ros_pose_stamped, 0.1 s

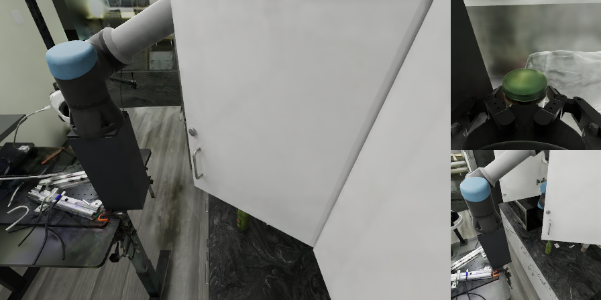R 707 106 619, 95 7 -31, 7 -100 0, 85. Camera 356 -639 1037, 5 77 -64, 100 -7 0
pose: {position: {x: 0.7073, y: 0.1057, z: 0.6191}, orientation: {x: -0.808, y: -0.028, z: -0.588, w: 0.021}}
gripper: {position: 0.0846}

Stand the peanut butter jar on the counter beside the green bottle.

pose: {position: {x: 0.7125, y: 0.1065, z: 0.6129}, orientation: {x: -0.809, y: -0.027, z: -0.586, w: 0.022}}
gripper: {position: 0.0807}
